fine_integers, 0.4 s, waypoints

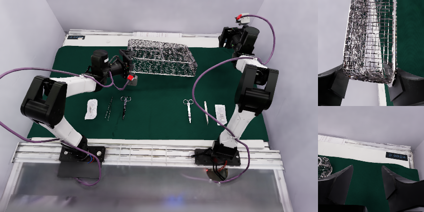R 565 -367 187, 96 17 -20, 18 -98 0, 60. L 427 97 159, 55 -78 -28, -34 10 -94, 68. Camera -185 -47 869, 45 1 -89, 3 -100 0
56540,-36724,18659,-23356,-2081,-19151,6032,42710,9723,15870,-9509,21442,-17200,6838

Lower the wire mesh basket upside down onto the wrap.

56227,-32926,18449,-23276,-2026,-19171,6036,41166,10236,11289,-5773,21291,-18076,5832
